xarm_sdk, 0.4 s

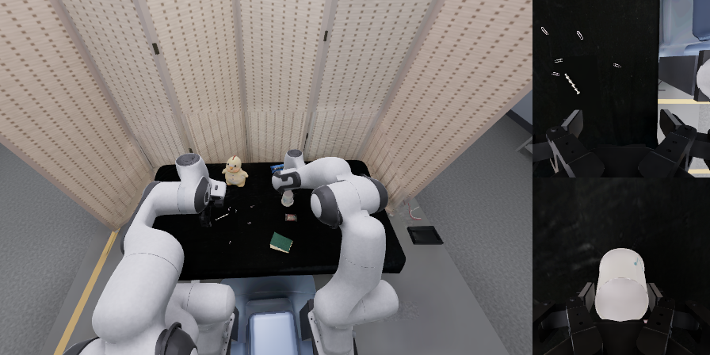R 593 -109 81, 0 0 -100, -32 -95 0, 59. L 324 253 318, -1 -1 -100, -100 0 1, 85. Camera -120 33 1109, 63 -1 -78, -1 -100 1
right.set_servo_cartesian([593.3, -108.9, 81.4, -179.9, 0.3, -18.7])
right.set_gripper_position(589)
left.set_servo_cartesian([324.2, 252.9, 317.6, 179.3, -0.8, -90.1])
left.set_gripper_position(849)

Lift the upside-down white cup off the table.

right.set_servo_cartesian([595.7, -109.4, 65.2, -180.2, 0.1, -19.2])
right.set_gripper_position(590)
